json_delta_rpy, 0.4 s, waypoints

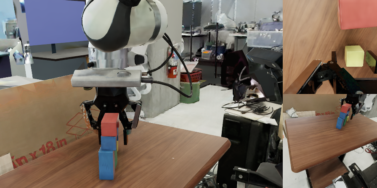R 628 -33 32, -3 -1 -100, 88 48 -3, 54. Camera 195 503 315, 54 -81 -24, -83 -55 0

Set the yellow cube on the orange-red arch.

{"arm": {"position": {"x": 7.1, "y": 0.2, "z": -10.1}, "rotation": {"roll": 0.2, "pitch": -1.2, "yaw": 0.8}}}
